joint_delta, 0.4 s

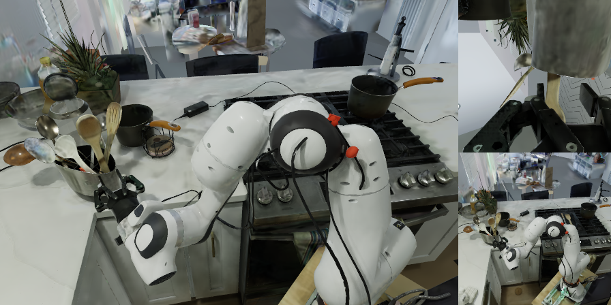R joints -13 24 46 -130 -144 92 146, 670 207 147, 95 -24 19, 24 97 -1, 43. Camera 6 438 756, 50 -58 -65, -75 -66 0

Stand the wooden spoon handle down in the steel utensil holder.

R507440531433548459523499
